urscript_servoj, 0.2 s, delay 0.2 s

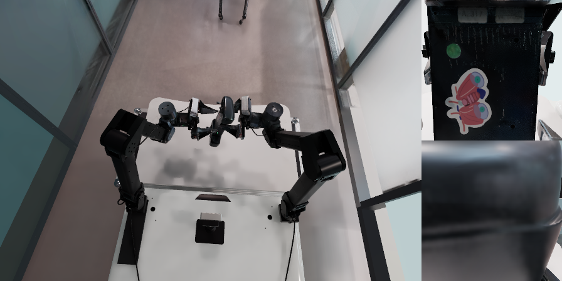R joints 19 93 41 61 -68 6, 298 -19 220, 1 100 5, 100 -1 -2, 79. L joints -22 104 41 72 68 -7, 301 9 186, 0 -100 6, -100 1 3, 87. Camera -174 5 920, 47 2 -88, 6 -100 1
servoj([0.3240, 1.6281, 0.7183, 1.0658, -1.1871, 0.0997]) # right
rq_move(26) # right
servoj([-0.3920, 1.8238, 0.7192, 1.2615, 1.1933, -0.1304]) # left
rq_move(2) # left

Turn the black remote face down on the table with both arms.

servoj([0.2483, 1.4209, 0.9004, -0.0766, -1.1195, -0.6465]) # right
rq_move(142) # right
servoj([-0.2471, 1.6419, 0.7127, 0.7856, 1.3438, 0.1674]) # left
rq_move(0) # left
